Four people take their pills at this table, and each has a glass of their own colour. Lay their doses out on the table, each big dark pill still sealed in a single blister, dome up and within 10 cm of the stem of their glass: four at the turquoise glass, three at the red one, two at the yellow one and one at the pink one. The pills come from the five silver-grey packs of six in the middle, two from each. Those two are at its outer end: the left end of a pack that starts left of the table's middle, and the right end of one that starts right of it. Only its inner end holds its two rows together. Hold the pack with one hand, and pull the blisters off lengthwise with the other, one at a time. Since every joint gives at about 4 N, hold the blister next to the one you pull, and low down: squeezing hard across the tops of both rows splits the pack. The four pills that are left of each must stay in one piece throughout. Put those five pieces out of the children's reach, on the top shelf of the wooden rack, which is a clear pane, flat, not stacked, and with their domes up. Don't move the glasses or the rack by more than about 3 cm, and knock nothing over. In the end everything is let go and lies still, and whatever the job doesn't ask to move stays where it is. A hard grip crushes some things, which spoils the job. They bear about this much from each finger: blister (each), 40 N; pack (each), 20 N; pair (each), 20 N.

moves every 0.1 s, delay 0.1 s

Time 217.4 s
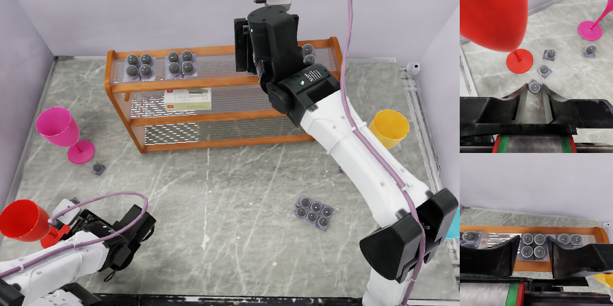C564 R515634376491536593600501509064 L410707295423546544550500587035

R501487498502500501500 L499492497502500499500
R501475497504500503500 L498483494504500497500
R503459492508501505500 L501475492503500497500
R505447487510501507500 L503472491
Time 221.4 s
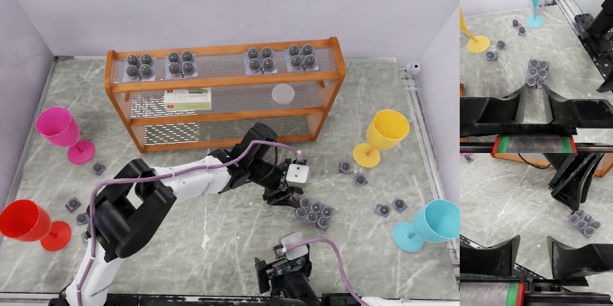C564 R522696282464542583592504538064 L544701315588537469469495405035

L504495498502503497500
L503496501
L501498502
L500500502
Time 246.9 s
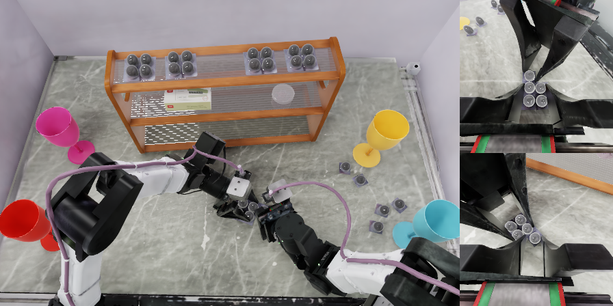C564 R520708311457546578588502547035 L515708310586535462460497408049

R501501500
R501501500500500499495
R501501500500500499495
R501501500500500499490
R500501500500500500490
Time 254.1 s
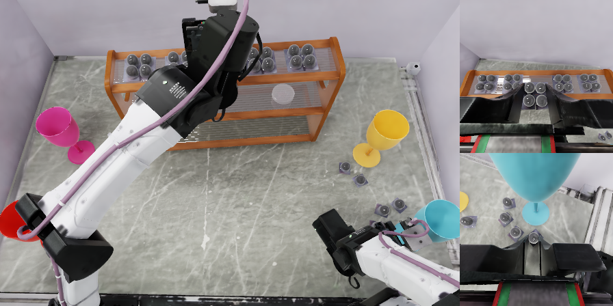C564 R595707290582546535539501408023 L493626368494533594600500506049

L505529522500502500500
L503525514499501500500
L502512509
L501503507
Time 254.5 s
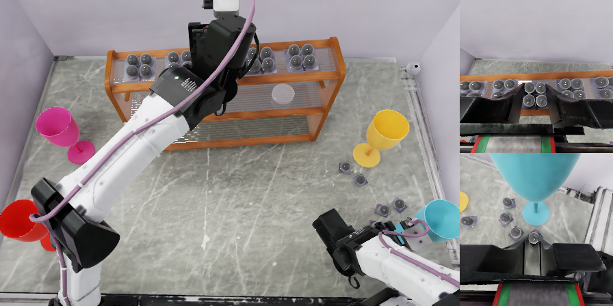C564 R595707290582546535539501408023 L493634372495535594600502504049

L501503506
L500504505
L500505505
L500505505
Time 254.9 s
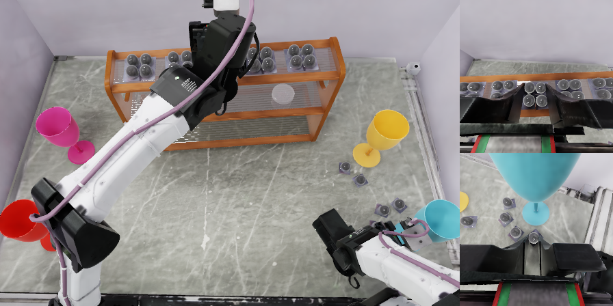C564 R595707290582546535539501408023 L494633373496534594600501504049

L500505504
L500506504
L499506504
L499506503
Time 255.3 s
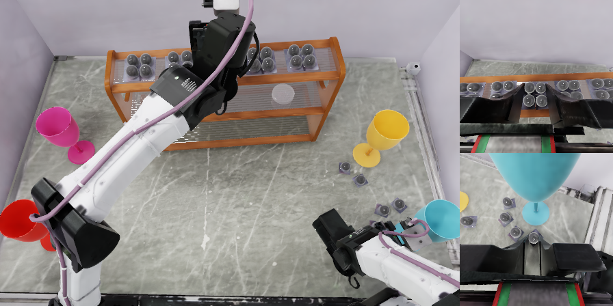C564 R595707290582546535539501408023 L494633373496533594600500504049

L500507503
L501507502
L502507501
L502506501
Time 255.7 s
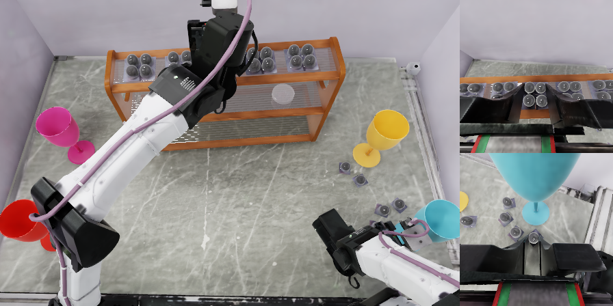C564 R595707290582546535539501408023 L493633374496533594600500505049

L501504500
hold
hold
hold
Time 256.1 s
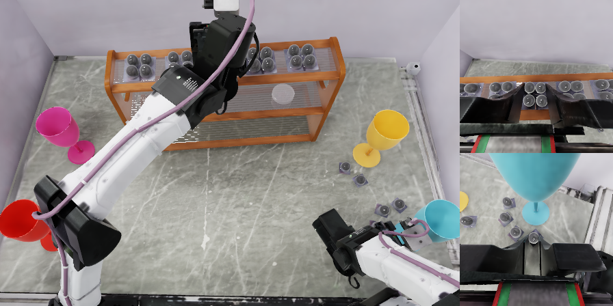C564 R595707290582546535539501408023 L494635374495534594600501505049

hold
R500500500500500500514 L500499499501500500514
R500500500500500500512 L500499499501500500514
R500500500500500500510 L500498499501500500511
L500494499
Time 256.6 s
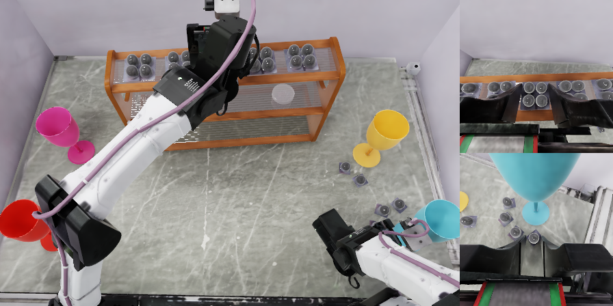C564 R595707290582546535539501408035 L494636374495535594600501505062

L499493499
L499493499
R501492498499501500500 L499481497503500498500
R501484495 L498469495505500496500
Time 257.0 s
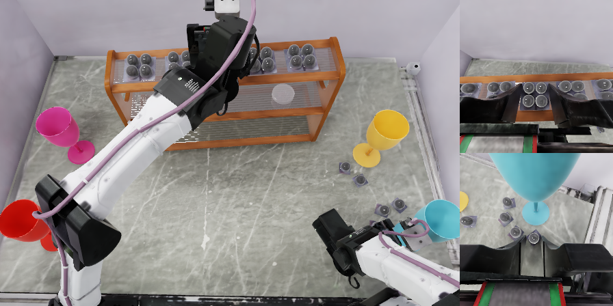C564 R595707290582546535539501408035 L494636374495534594600501505062

R499476493501501501500 L496456490508499494500
R498473489502500501500 L493446485509499492500
R497474489498499499500 L490452471506498495500
R498476491495499497500 L490457460503498497500
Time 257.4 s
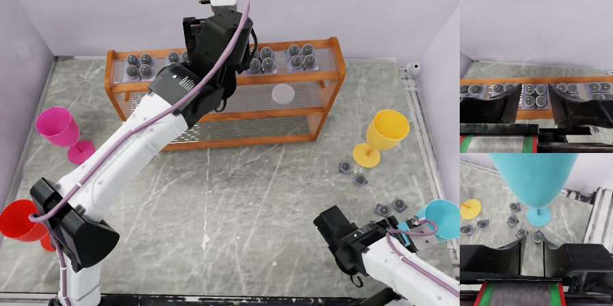C564 R592698291580547538538508408035 L493626372497529596600496505062

R497471502492500495500 L481464454498498502500
R496467512491500494500 L473473455493499506500
R495471514493500495500 L470481467492498506500
R496479510494500496500 L474485476494498505500
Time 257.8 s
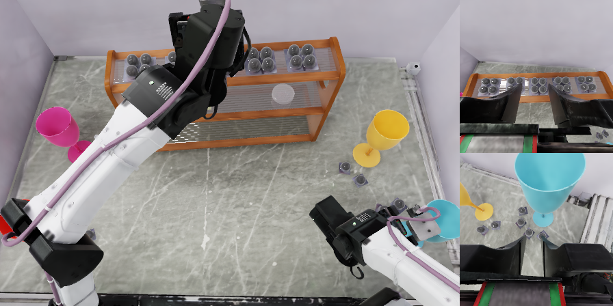C564 R589689297580547537538508408035 L489617362497530595600498504062

R502491499493499495500 L481492483495498503500
R504496494493499495500 L487498488496499502500
R505499493494499496500 L490497491
R505499494495499496500 L492495493
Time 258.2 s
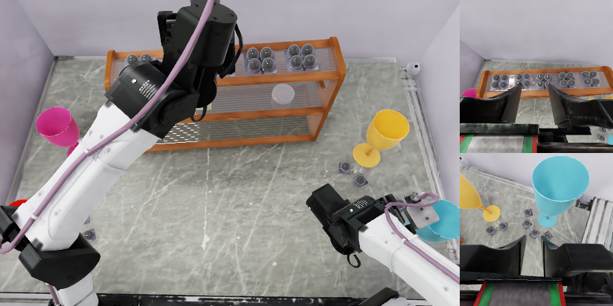C564 R588687298581547536538506408035 L487616359496533594600501504062

R504499495495499497500 L492494494
R504499495495499497500 L493493494
R504499495496499497500 L494493495
R503499497497499498500 L495493496
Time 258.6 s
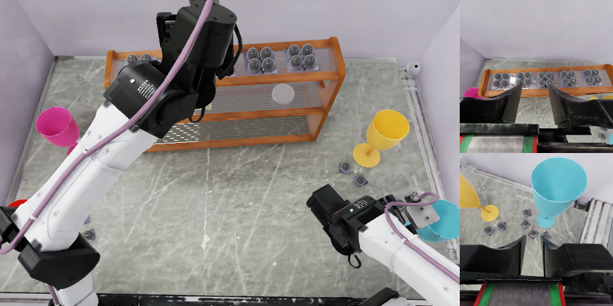C564 R589687297581547535538503408035 L486616358496534594600502504062

R502499498 L496495498
L498498500
L499502501
L501503501
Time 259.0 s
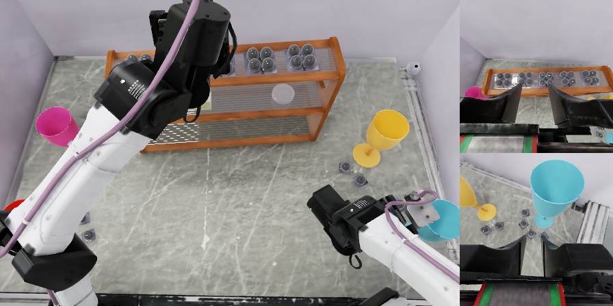C564 R589687296581546535539500408035 L484614357496533594600500505062

L501503501
L501503501
L501503501
L501503501
L501503501
L501503501
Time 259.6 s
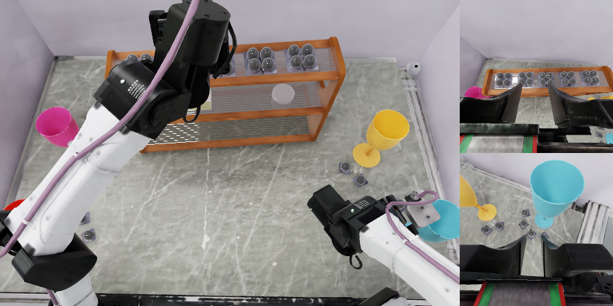C564 R589687296581547535539501408035 L484614357496534594600500505062

L501503501
L501503501
L501503501
L501503501
L501502501
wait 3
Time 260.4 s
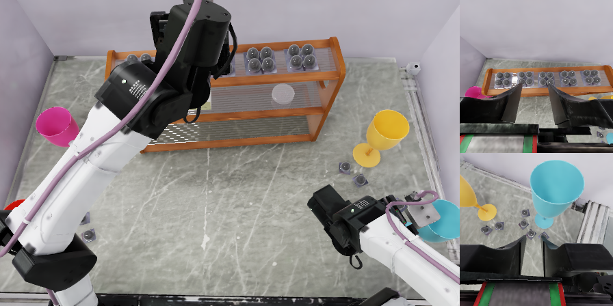C564 R589687296581547535539501408035 L484614357496534594600500505062

hold
hold
hold
hold
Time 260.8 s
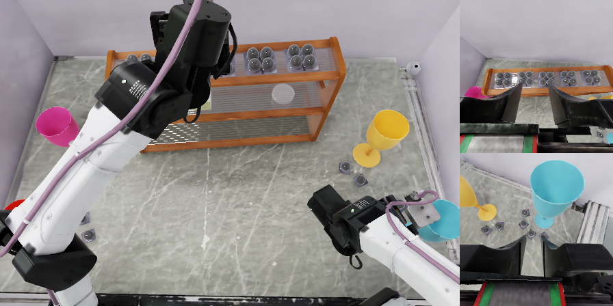C564 R589687296581547535539501408035 L484614357496534594600500505062

done
